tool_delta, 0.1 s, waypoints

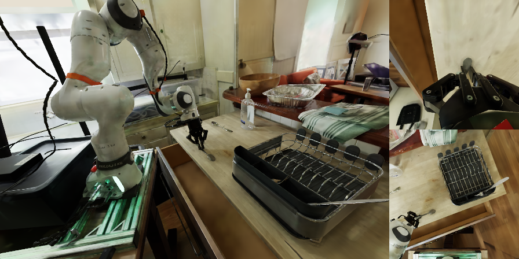R -17 481 757, 18 92 -34, 88 0 48, 17. Camera 497, -5 44 90, 99 11 0

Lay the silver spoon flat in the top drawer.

R499499497500501500483
